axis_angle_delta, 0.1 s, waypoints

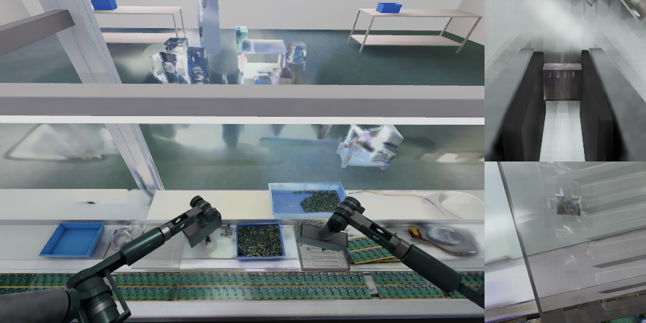R 455 -284 96, 21 -4 -98, -24 -97 -1, 80. L 516 139 13, 0 -1 -100, 66 -75 0, 11. Base. Camera 106 -2 893, 71 -2 -70, -1 -100 1

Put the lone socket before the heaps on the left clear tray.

right position: 0.0 0.0 0.0; rotation: 0.56 -0.10 0.82 0.1; gripper: 8.0
left position: 0.3 0.0 1.7; rotation: -0.94 0.17 0.30 0.8; gripper: 0.0
base: 0.0 0.0 0.0
